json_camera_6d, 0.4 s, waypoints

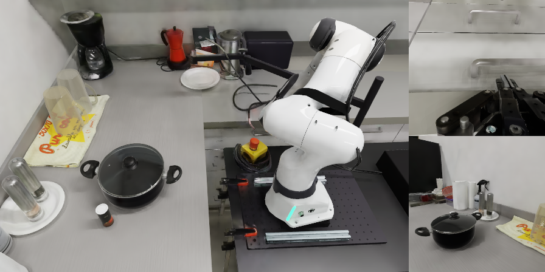R 352 -38 1446, -12 34 93, -99 0 -13, 0. Camera 929, 0 -72 -70
{"arm": {"position": [0.352, -0.038, 1.446], "rotation": [0.048, 0.942, -0.333, -0.991, 0.003, -0.134], "gripper": 0.000}}

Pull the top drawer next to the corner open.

{"arm": {"position": [0.353, -0.034, 1.474], "rotation": [0.039, 0.940, -0.339, -0.992, -0.005, -0.130], "gripper": 0.000}}
